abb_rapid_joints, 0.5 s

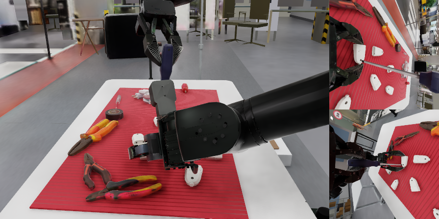R joints -85 -17 87 -61 141 -8 -67, 521 96 246, -20 69 -70, -93 -37 -9, 26. L joints -45 33 -62 -51 32 -5 -45, 560 105 15, 30 -78 -54, -93 -36 -1, 61. Camera 483 787 395, 6 -93 -36, -100 -6 0
T_ROB_R: MoveAbsJ [-84.8,-17.2,87.1,-60.7,141.4,-7.8,-66.9], vmax, fine, tool0;
T_ROB_R: g_MoveTo 25.6;
T_ROB_L: MoveAbsJ [-45.0,32.9,-61.9,-51.4,32.3,-5.4,-45.3], vmax, fine, tool0;
T_ROB_L: g_MoveTo 60.8;

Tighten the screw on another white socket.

T_ROB_R: MoveAbsJ [-84.4,-17.2,87.3,-60.0,141.6,-7.3,-66.7], vmax, fine, tool0;
T_ROB_R: g_MoveTo 0.0;
T_ROB_L: g_MoveTo 49.5;
